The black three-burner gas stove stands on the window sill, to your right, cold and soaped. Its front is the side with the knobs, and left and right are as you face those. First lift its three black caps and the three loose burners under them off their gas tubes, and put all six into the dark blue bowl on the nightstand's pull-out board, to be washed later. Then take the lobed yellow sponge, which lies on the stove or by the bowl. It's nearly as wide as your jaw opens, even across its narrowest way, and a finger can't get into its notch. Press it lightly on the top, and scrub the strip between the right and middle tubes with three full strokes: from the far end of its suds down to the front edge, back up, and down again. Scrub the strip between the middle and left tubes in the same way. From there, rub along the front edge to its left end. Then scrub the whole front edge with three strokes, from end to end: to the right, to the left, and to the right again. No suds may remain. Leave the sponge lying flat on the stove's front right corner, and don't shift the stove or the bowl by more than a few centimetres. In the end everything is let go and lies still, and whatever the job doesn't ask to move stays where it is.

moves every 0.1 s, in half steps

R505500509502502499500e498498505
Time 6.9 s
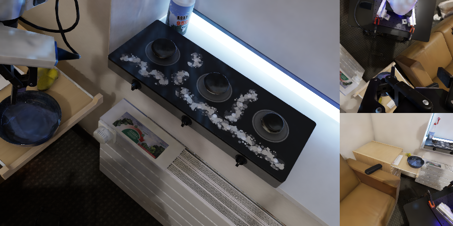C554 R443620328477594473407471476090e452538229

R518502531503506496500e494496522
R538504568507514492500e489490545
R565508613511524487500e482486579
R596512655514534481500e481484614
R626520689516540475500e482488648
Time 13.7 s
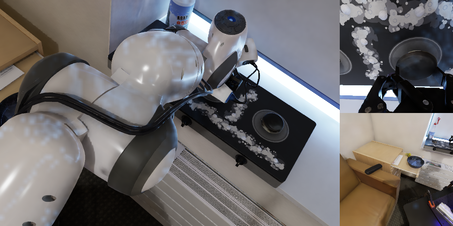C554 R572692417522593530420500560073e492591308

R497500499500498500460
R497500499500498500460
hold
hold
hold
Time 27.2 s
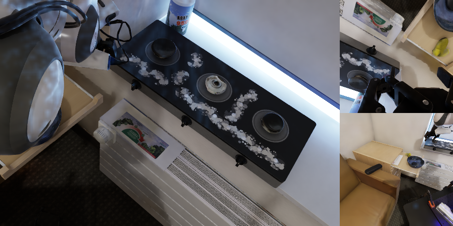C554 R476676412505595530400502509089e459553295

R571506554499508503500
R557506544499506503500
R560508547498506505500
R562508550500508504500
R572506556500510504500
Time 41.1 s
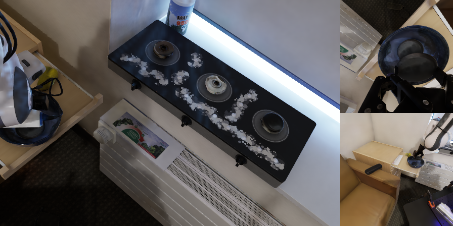C554 R434705380498598522400500492077e445554298

R496502530
R496502530
R496502530
R497502527
R497504523
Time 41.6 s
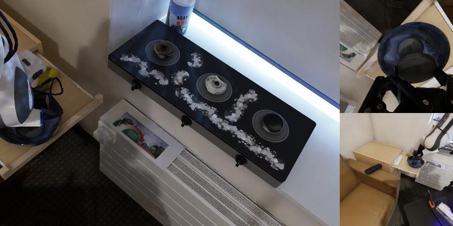C554 R433705382498597524400500491077e445555299

R498502517
R499502510
R500500504
R500500500
hold
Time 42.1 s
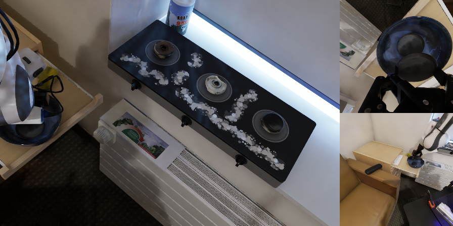C554 R433706384498597524400500491077e444556300

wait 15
R501516497
R501534497
R500554500
R497568504
R497574506
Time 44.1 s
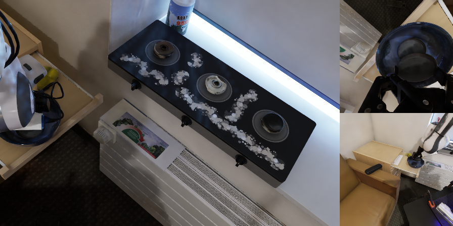C554 R434711382498597523400500492077e443559303

R496574514
R496566518
R497560523
R498544522
R498530522
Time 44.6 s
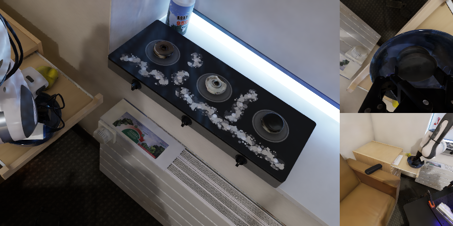C554 R433720381498597523400500491077e442565309

R498518522
R497510520
R498508517503500501514
R499508514500500500513
R500508509500500500513
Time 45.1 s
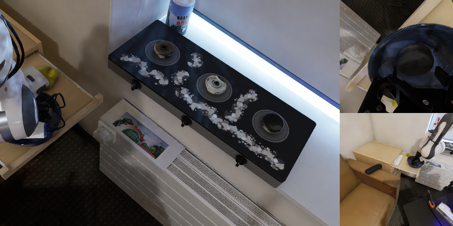C554 R433721384498597524400500491086e441567310

R500508504500500500507
R500506500
R501504497
R501500497
hold
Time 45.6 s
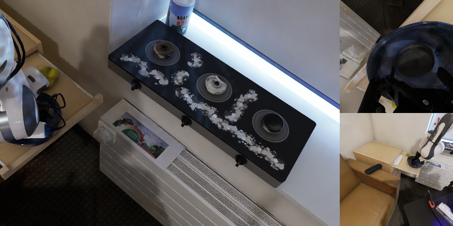C554 R433722384498597524400500491089e442567310

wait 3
R499468498
R499440498
R503394496
R508356489
R546346479496504500493
R583350472495506498493
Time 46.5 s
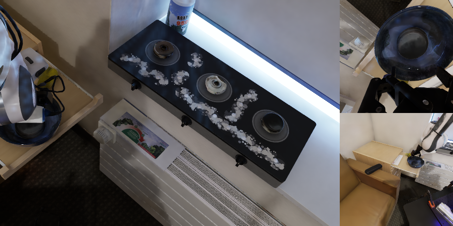C554 R433708388498596526400500493088e444559303

R617368467496506497494
R633386463496506497500
R633398463496508500500
R626404464496508500500
R608418467496506500500
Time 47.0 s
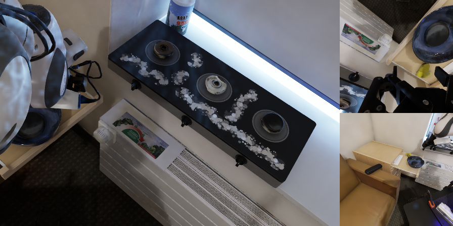C554 R461686388501596527400501502082e455547287

R591432470
R578444472496500500500
R550460474
R555472479497504502500
R562480484497508504500
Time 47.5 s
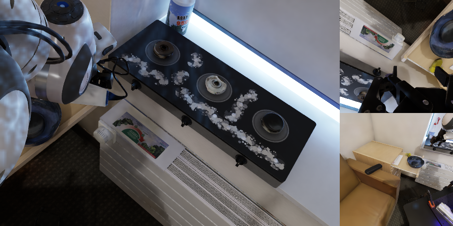C554 R476678386504596527400502507082e457544280

R577484487499512503500
R565486489498508501500
R570490491498508501500
R572494494499510503500
R584496494497510504500
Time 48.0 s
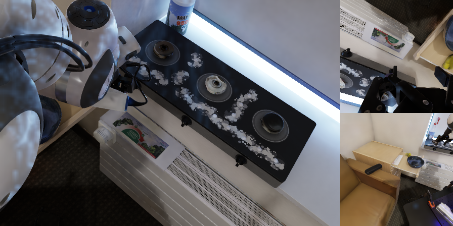C554 R490676385507596528401503516082e460544279

R569500496497508504500
R571502500497508504500
R574504502497508504500
R583506504499510503500
R568506503497508504500
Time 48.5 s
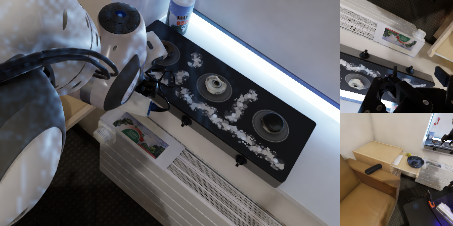C554 R506675384511595529403503525082e464545280

R571506504497508504500
R574506505498508505500
R585504505500510504500
R568506503500508504500
R571506504499508503500
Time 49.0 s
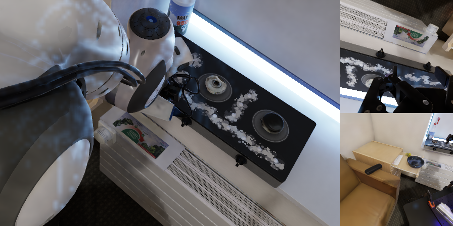C554 R521675384514595529406503534082e468548282

R574506505498508505500
R584506506500510504500
R569506505498508505500
R572506506500508504500
R575506507500510504500
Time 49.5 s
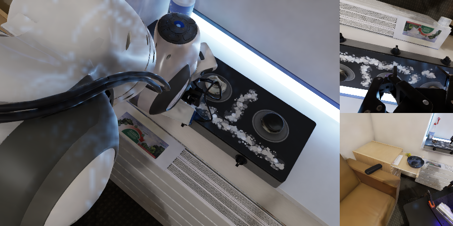C554 R535675384517594528409504542082e473551284

R585506508500510504500
R568506508498508505500
R571508508498510505500
R574508509501510506500
R585506510501512506500
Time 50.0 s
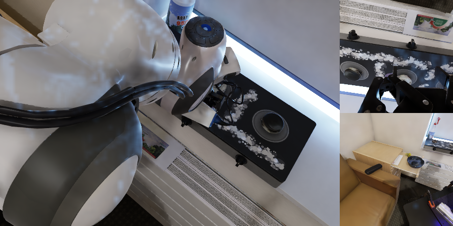C554 R550675384520594528413504549082e478554287

R569506509501510506500
R574508509501512506500
R575508511501512506500
R584508511501514506500
R568508510501512506500
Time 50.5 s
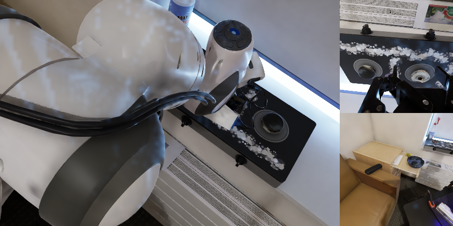C554 R566675383523594527417504556082e483559289

R573508512503514505500
R576508513504514507500
R587506513504516507500
R570506511502514508500
R576508513504514507500
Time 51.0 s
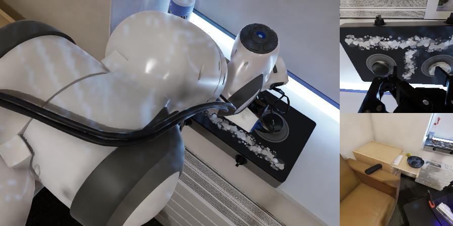C554 R580675383526593526422504563082e489565291

R577508514504514507500
R587508516504516507500
R571508513504512507500
R577510514504514507500
R578510514504514507500
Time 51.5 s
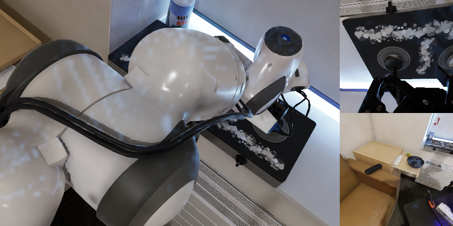C554 R595675383528593524428504569082e495573294

R581508514504516507500
R573508516506514506500
R564510517506512506500
R553510516506508506500
R545510514504508507500
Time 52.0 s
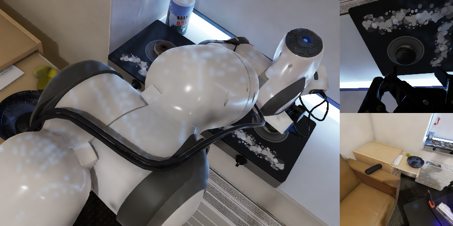C554 R607675383530592523433503574082e500582296

R537508514504506507500
R530506513504506507500
R525506511504504507500
R521506509504504507500
R520506507504504507500
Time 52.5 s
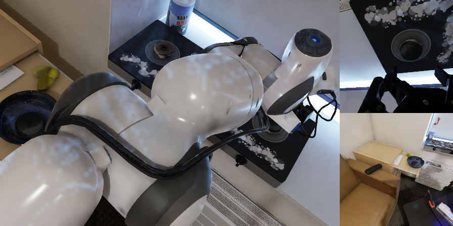C554 R613675384531592522436503576082e502587297

R520506507504504507500
R516506507504504507500
R508506507504502507500
R504506507504502507500
R498506505504502507500
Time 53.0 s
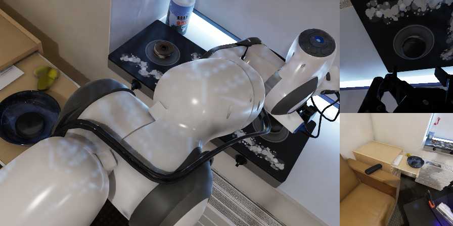C554 R615675385532592522437503577082e504590297

R497506504502500508500
R497506502502500508500
R499504503503500505500
hold
hold
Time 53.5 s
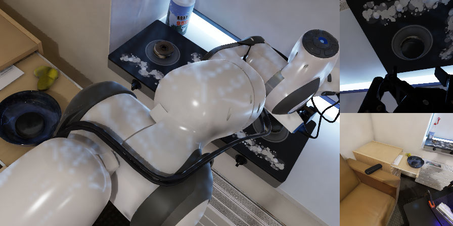C554 R615676385530593523438500579082e504592297

hold
hold
R496516500
R495534498
R495550498
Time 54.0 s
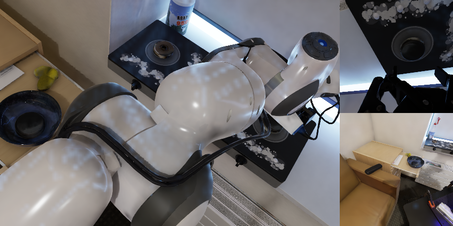C554 R615679385529593523437500578082e504593297

R494556501
R497546504
R498538505
R498530505
R498524505
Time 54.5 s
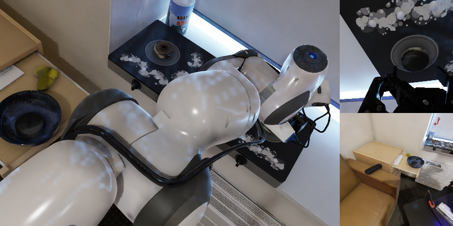C554 R614687384528593522437501578082e505597298

R499518507
R499516507
R499516507
R499516507
R499516507
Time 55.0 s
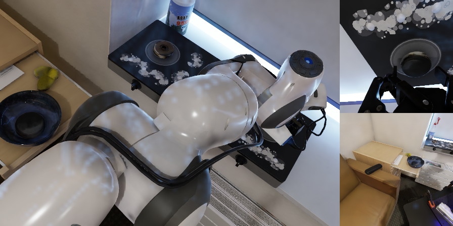C554 R614691384528593522437501578082e506598298

R499512507
R499506507
R499500507
R500498509
R499498507
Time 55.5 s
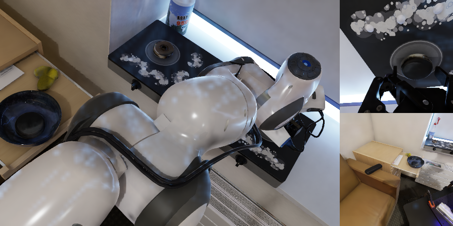C554 R614692384528593522437501578082e506599299

R499498507
R498500505
R497502502
R496502500
R496502497
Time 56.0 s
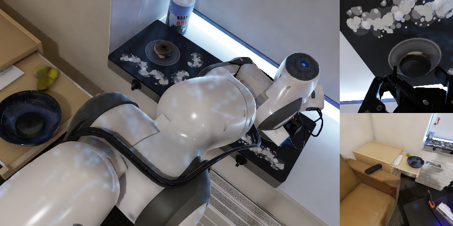C554 R614692385530592524437500578082e506599299

R495500496
R498498497
R498498497
R498496497
R498496497
R498496497
R498496497
R497496499
R497496499
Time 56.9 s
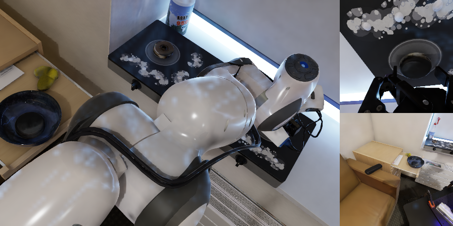C554 R614692385530593524437500578082e506599299

hold
hold
hold
hold
hold
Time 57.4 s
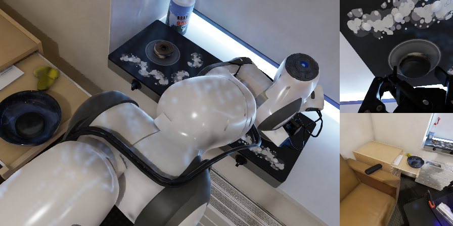C554 R614692385529593524437500578082e506598299

R500500500498500501460
R500500500498500501460
R500500500498500501460
R500500500498500501460
R500500500498500501460
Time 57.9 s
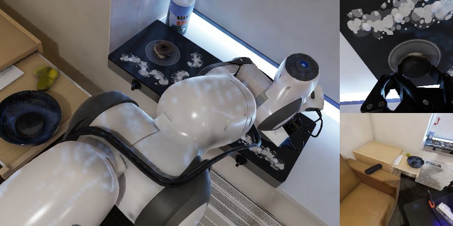C554 R614692385529593524437500578064e506598299

R500500500498500501460
R502500499500500500460
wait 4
R503472501
R503442501
R468422500
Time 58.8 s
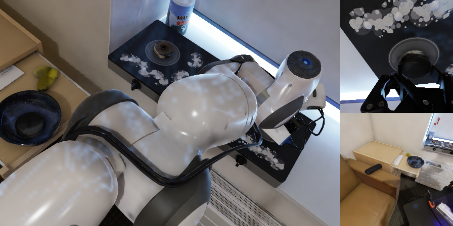C554 R614689385529593524437500578064e505596298

R431410499
R399436495
R380462489
R376486482
R403498474
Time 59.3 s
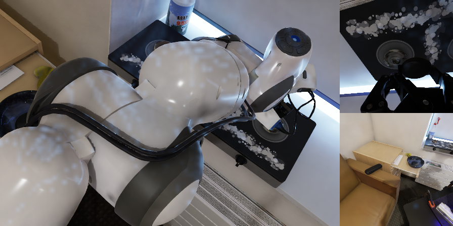C554 R601679388528593525435499576064e498582298

R407502469497506499490
R410500470498506497490
R403498474498506497490
R420496476500506496490
R415496479500500496490
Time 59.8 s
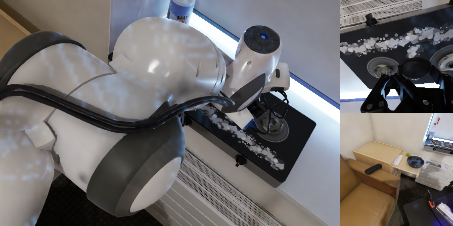C554 R583681387526593524434499575064e490571297

R414496477500494496490
R405498477498490497490
R425496480498492497490
R420496483499490498490
R416498485501488497490
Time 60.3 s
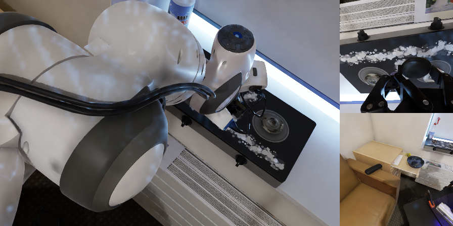C554 R569682386524594524430500571064e484565296

R405502486501484497490
R422500486500486496490
R419500486500484496490
R415498488500482496490
R406500488501480497490
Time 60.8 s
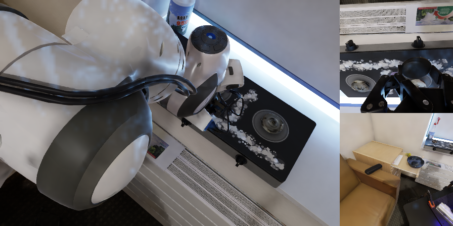C554 R554684386521594525423500564064e480560294

R425498489501484497490
R422498488501484497490
R420498487500482496490
R409500489500480496490
R425498489500484496490
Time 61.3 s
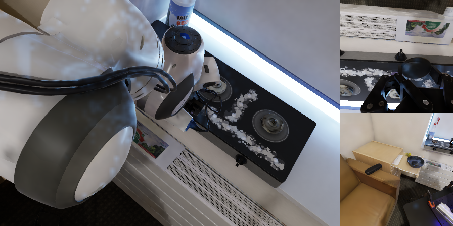C554 R538686386517595525417501555064e475557292

R422498491503484496490
R419496490503482496490
R412498490501480497490
R428496490501484497490
R426496491503484496490
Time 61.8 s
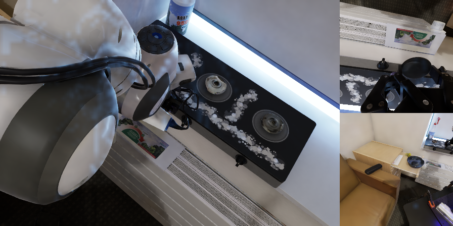C554 R523688385514596526411500546064e471554291

R423498493503484496490
R413500491503480496490
R427498493503484496490
R425498493503484496490
R423498493503484496490
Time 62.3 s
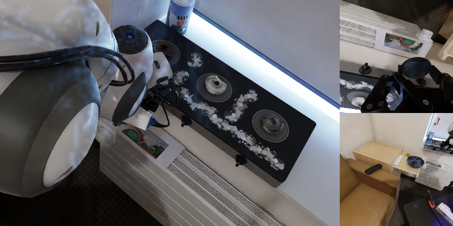C554 R508690385511596526407501536064e467552290

R414498493501482497490
R430496493503484496490
R426496495503484496490
R424496494503484498490
R413500496503482498490
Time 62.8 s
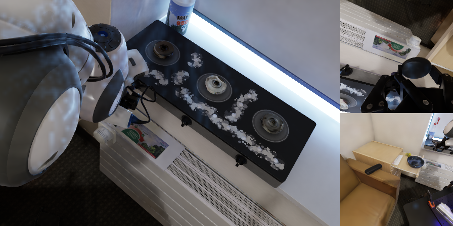C554 R493692385508596525403501526064e464551290

R429498496503486498490
R427498497503486498490
R425498496503486498490
R414498498503484498490
R430496498503486498490
